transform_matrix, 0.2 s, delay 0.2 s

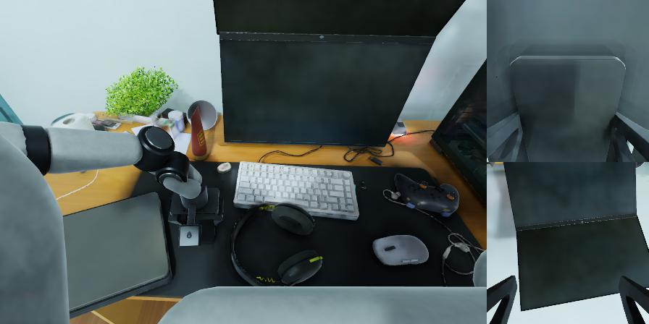R 243 -249 421, 92 14 -36, -10 99 13, 89. L 386 164 12, 1 0 -100, -3 100 0, 73. Base. Camera 64 59 533, 72 0 -70, 0 -100 0
right matrix: -0.377 -0.099 0.921 0.243 0.085 0.986 0.141 -0.249 -0.922 0.132 -0.364 0.421; gripper: 0.089
left matrix: -0.999 -0.035 0.008 0.386 -0.035 0.999 0.004 0.164 -0.008 0.004 -1.000 0.012; gripper: 0.073
base: 0.000 0.000 0.000

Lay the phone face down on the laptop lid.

left matrix: -0.999 -0.031 0.009 0.386 -0.031 1.000 0.006 0.160 -0.009 0.005 -1.000 0.012; gripper: 0.090
